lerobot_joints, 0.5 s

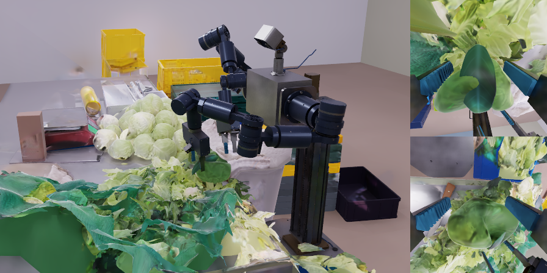R joints 39 111 141 93 146 -21 72, 240 47 168, 4 41 -91, -3 91 41, 85. L joints -7 92 -3 -48 76 -94 121, 414 114 159, -12 -15 -98, 13 -98 14, 78. Camera 953 1675 880, -32 -88 -34, -94 34 0
{"right_j1.pos": 39.0, "right_j2.pos": 110.7, "right_j3.pos": 140.5, "right_j4.pos": 93.5, "right_j5.pos": 146.4, "right_j6.pos": -21.4, "right_j7.pos": 71.8, "right_grip.pos": 93, "left_j1.pos": -7.2, "left_j2.pos": 92.1, "left_j3.pos": -3.2, "left_j4.pos": -47.8, "left_j5.pos": 75.9, "left_j6.pos": -94.5, "left_j7.pos": 121.4, "left_grip.pos": 85}

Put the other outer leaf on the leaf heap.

{"right_j1.pos": 39.0, "right_j2.pos": 110.7, "right_j3.pos": 140.5, "right_j4.pos": 93.5, "right_j5.pos": 146.4, "right_j6.pos": -21.4, "right_j7.pos": 71.8, "right_grip.pos": 93, "left_j1.pos": -6.7, "left_j2.pos": 92.1, "left_j3.pos": -3.1, "left_j4.pos": -48.0, "left_j5.pos": 76.0, "left_j6.pos": -94.2, "left_j7.pos": 121.3, "left_grip.pos": 71}
